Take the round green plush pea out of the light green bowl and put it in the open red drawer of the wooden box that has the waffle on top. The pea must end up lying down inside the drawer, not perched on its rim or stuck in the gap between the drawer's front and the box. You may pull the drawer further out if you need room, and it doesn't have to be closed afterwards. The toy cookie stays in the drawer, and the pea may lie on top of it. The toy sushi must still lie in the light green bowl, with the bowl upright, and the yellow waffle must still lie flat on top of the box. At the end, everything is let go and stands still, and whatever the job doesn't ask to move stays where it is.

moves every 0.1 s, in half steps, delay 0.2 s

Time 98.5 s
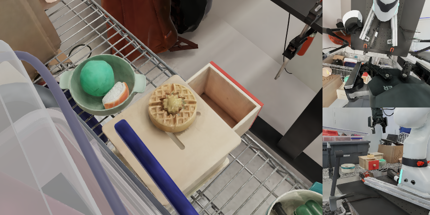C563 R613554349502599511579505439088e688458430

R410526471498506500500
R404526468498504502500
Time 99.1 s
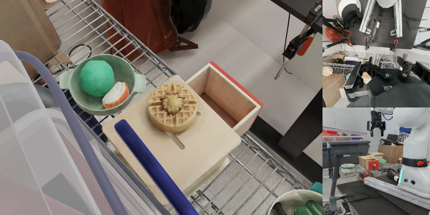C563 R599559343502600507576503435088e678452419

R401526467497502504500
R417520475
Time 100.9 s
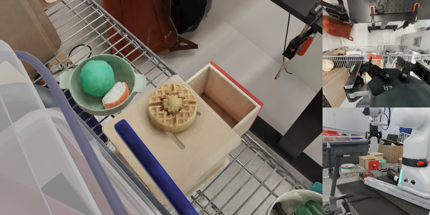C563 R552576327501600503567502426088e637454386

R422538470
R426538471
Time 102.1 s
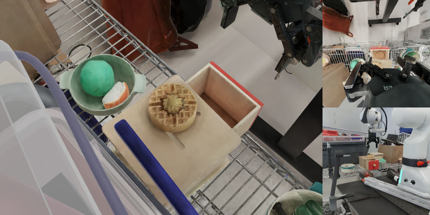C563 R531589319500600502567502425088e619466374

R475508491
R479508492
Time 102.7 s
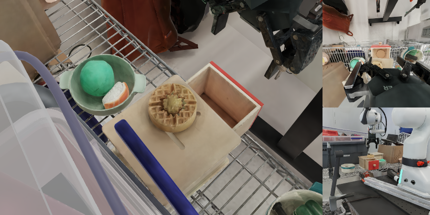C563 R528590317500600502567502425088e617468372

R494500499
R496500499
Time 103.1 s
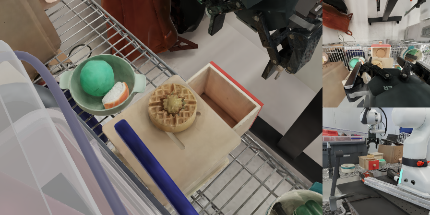C563 R527590317500600501567501426088e617468372

hold
hold
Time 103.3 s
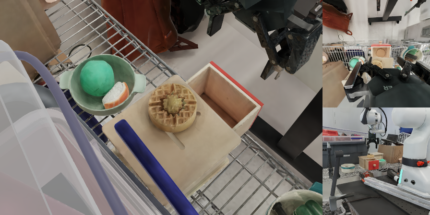C563 R526590317500600501567501426088e617468372

hold
R502516500498500500492
R500532500498500500492
R496562501500500500478
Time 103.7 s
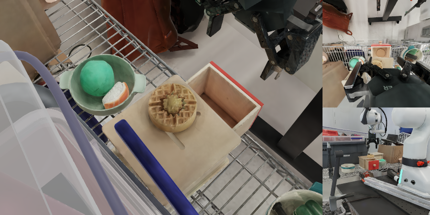C563 R526591317500600501567501426087e616468372

R492584498500500500483
R489578496500500502487
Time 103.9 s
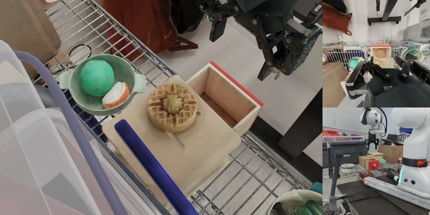C563 R527592317501600501567500426078e616469372

R487584493497500504484
R483586492497500504487
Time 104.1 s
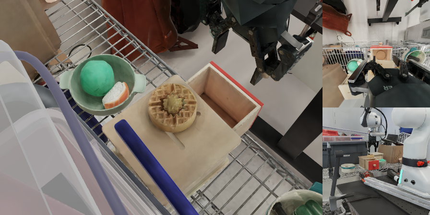C563 R527598318502600502567500426064e614471370

R485568493497500504487
R487568491497500504495
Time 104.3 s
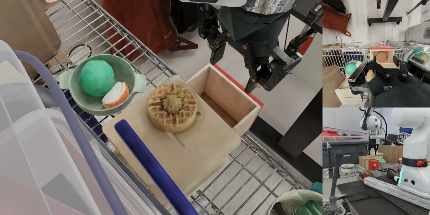C563 R527604318502600502567500426059e611474369

R488562489
R490550490495500505500
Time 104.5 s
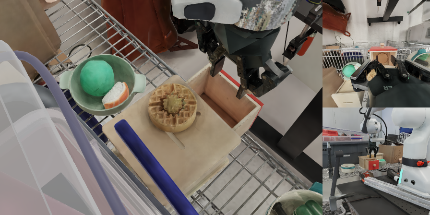C563 R527610318502600502567500426049e609477367

R500540498495500505500
R509528504
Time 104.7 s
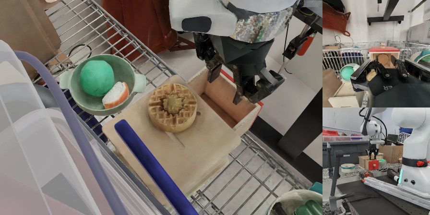C563 R526615318502600502567500426049e608479366

R513518507
R518508510
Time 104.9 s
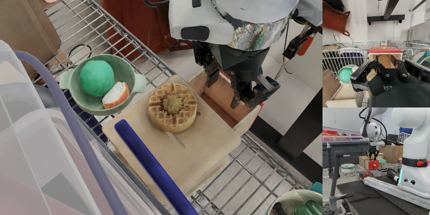C563 R526618318502600502567500426049e607481365

R522502513
R524498513
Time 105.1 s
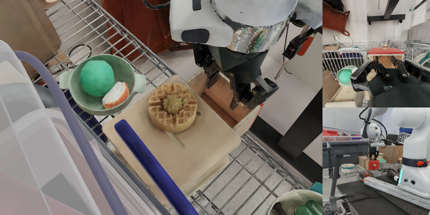C563 R526620319501600502567501426049e606482365

R528496514
R526492511
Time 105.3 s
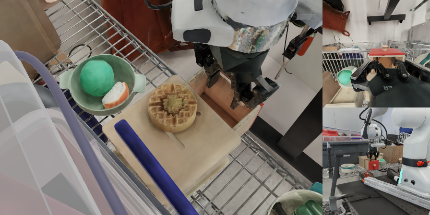C563 R527620319501600502567501426049e606482365

R528488514
R530486514
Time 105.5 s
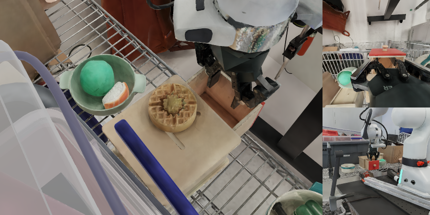C563 R527621320501600502567501426049e606482365

R528486514
R526486511
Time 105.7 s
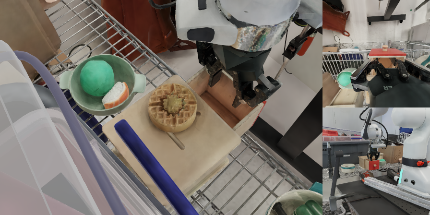C563 R528621321501600502567501426049e606481366

R523486509
R519486506
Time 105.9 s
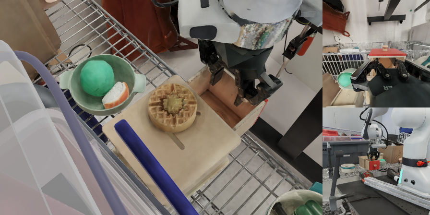C563 R529621321501600502567501426049e607481366

R518488504
R518488504
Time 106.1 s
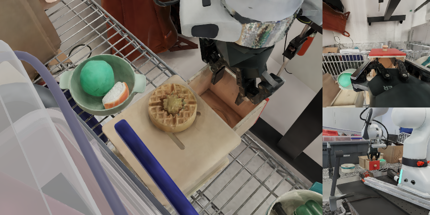C563 R529621322501600502567501426049e607480366

R518490504
R515492505
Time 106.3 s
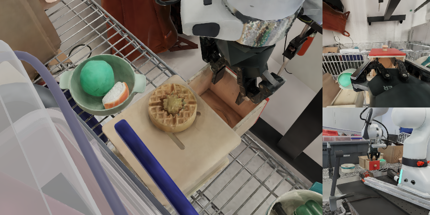C563 R529621322500600501567501426049e607480366

R511496504
R505500503
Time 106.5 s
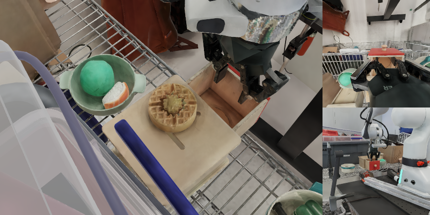C563 R530620322500600500567500426049e608478367

hold
R496504499
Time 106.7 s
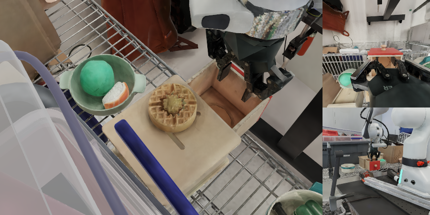C563 R532619322500600500567500426049e609477368

R496504499
R496504499
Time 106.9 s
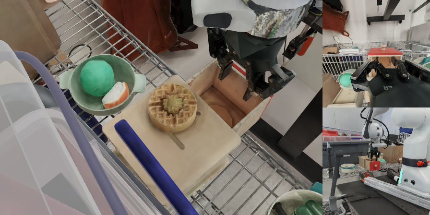C563 R532619322500600500567500426049e609477368

R496504499
R496504499
R496504499
R496504499
R496504499
R495488497500504500500
R493472494500510500500
R487440491500520500500
R484410491498532500500
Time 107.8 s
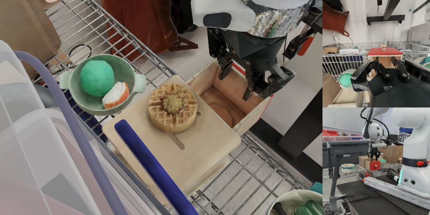C563 R532619323500600500567500426049e609477368

R473406501498544498500
R465412509498552498500
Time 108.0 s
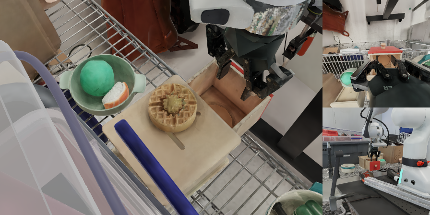C563 R530617322499600499564500423049e609476368

R457440520498556498500
R452464525498558498500
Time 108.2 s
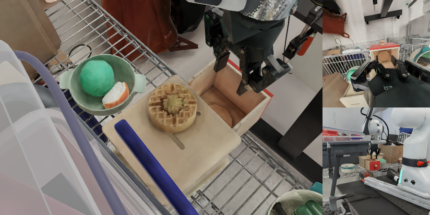C563 R528610321498600497556499417049e611474370

R450484525498558498500
R446492524499558496500
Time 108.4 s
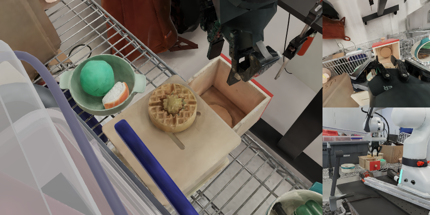C563 R524605323497600496545498411049e612473371

R443498521499558496500
R439500518499558496500
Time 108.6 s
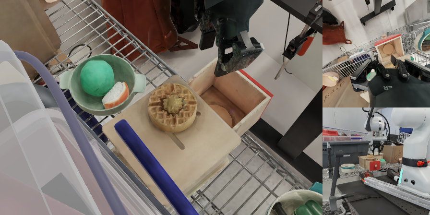C563 R520604326496600495532497405049e611473371

R436502515498560498500
R434502513498560498500
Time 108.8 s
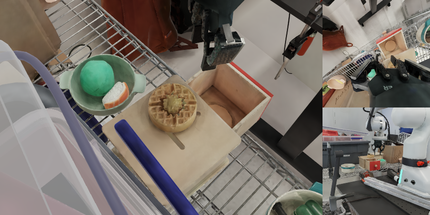C563 R516603328496600495519496402049e610474371

R434504511497560495500
R435504509497558495500
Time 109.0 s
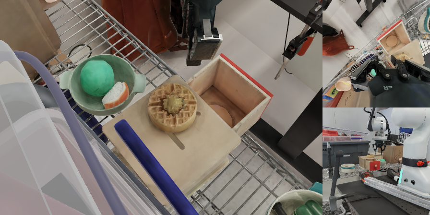C563 R512603330495600494508495400049e609475371

R435504507497558495507
R433504507498558498507
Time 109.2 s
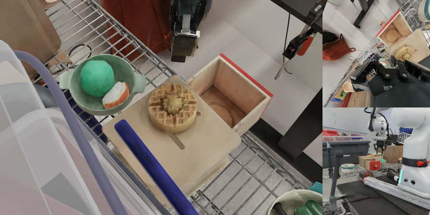C563 R507604332493600494491493401049e607478370

R434506503498558498508
R434506501496558497500
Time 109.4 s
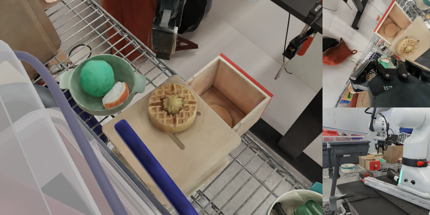C563 R502604333492599493477492403054e605480370

R435508497496558497514
R434508495497558495511
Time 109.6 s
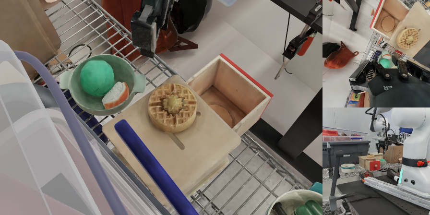C563 R497604334491599493464490407059e603482369

R434510493497558495508
R433510490496558497500
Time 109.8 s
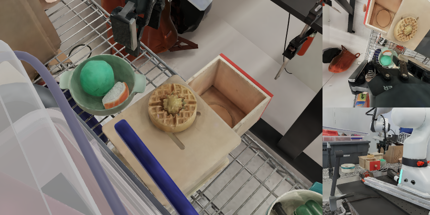C563 R494604335490599493454489412063e602484369

R437518489498556498500
R443522488498550498500
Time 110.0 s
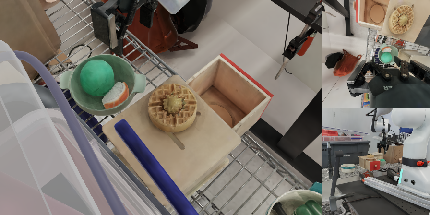C563 R489605336489599493442488419071e600488368

R451524488499542496500
R466518487501528496500
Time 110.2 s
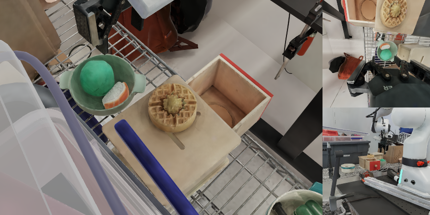C563 R484606336488599493429486430071e598492367

R474516487501522496500
R480514486501520496500
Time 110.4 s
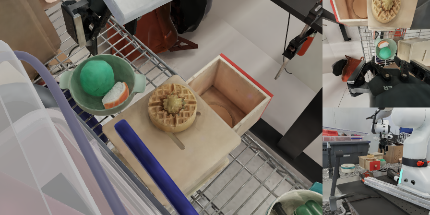C563 R480608336487599494423486438071e596496366

R482512486499518496500
R484512487499516496500
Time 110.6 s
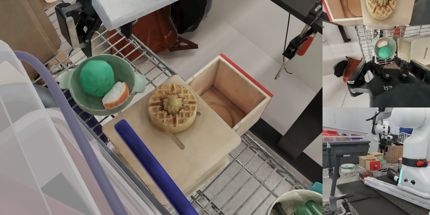C563 R478609336487599494420486441071e595499366

R488510489501514496500
R488512489501514496500
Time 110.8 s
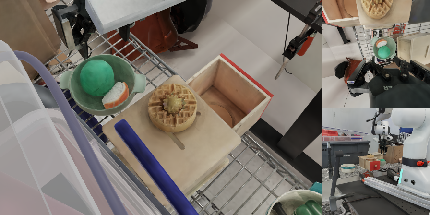C563 R477610336486599494418486444071e594500365

R490512488501514496500
R492510488501512496500
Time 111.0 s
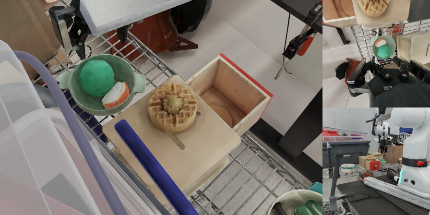C563 R476611336486599494417485446071e593502365

R496506489501508496500
R498502487501506496500
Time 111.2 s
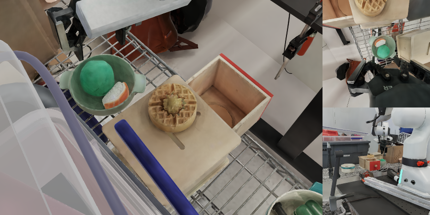C563 R475612336486599495416485448071e593503365

R500498488501504496500
R502496488501504496500
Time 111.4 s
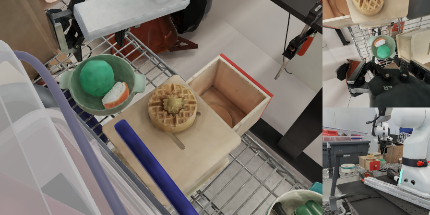C563 R475613336486599495415485449071e593504365

R502496488501504496500
R502498490
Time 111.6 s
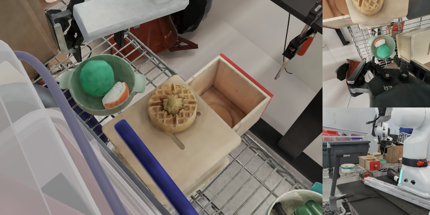C563 R475613336486599495415485449071e593505365

R502500492
R501502496
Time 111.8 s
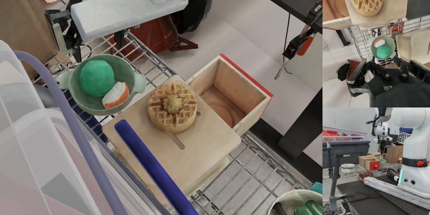C563 R475612335487599495415486450071e592505365

hold
hold
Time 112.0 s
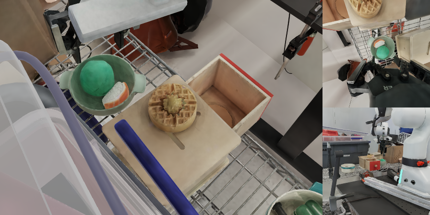C563 R475612335487599495414486450071e592505365

hold
hold
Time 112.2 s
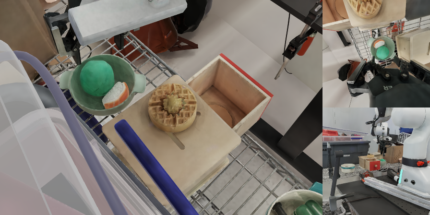C563 R475613334487599495414487451071e592506364

hold
hold
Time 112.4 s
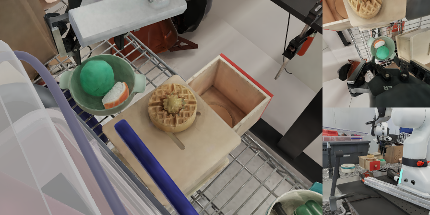C563 R475613334487599496414487451071e592506364

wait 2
R500514498500494500500
R497528495500490500500
R493552494502484500500
R489568492502478500500
R487558491500482502500
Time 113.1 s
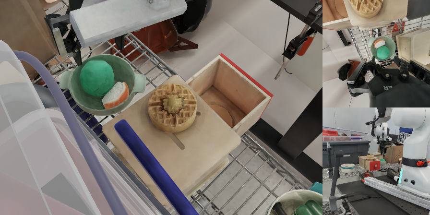C563 R475614335488599496415487450071e592507364

R483556494500486502500
R478548496497490504500
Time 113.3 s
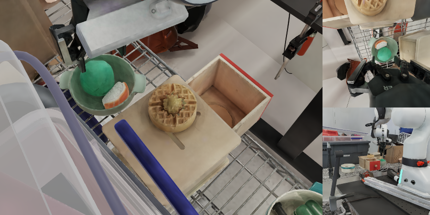C563 R476619334489599497417489446071e591510364

R476540495497492505500
R478536496497494505500
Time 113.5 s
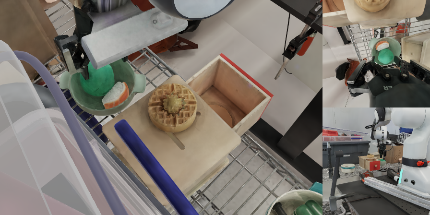C563 R476623334489599497418489444071e591513364

R478534496497494505500
R479530494497494505500
